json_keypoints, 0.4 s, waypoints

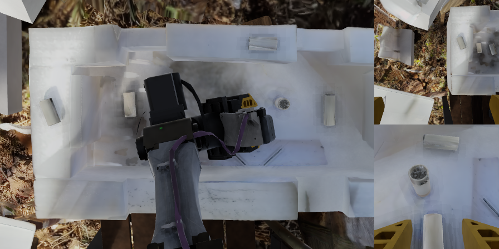R 368 -201 40, 13 -79 -60, -98 -18 3, 41. L 275 201 389, 48 2 -88, 1 -100 -1, 93. Camera 442 -113 869, -10 3 -99, 0 -100 -3
{"right": {"points": [352.5, -106.7, 112.2, 397.6, -195.5, 38.8, 338.0, -206.5, 40.5]}, "left": {"points": [217.3, 198.3, 494.4, 275.6, 144.0, 388.3, 274.2, 257.0, 389.9]}}

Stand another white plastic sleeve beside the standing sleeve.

{"right": {"points": [350.2, -87.4, 105.3, 400.0, -178.9, 38.3, 339.5, -190.8, 37.8]}, "left": {"points": [217.2, 198.3, 494.4, 275.5, 144.0, 388.4, 274.2, 257.0, 390.0]}}
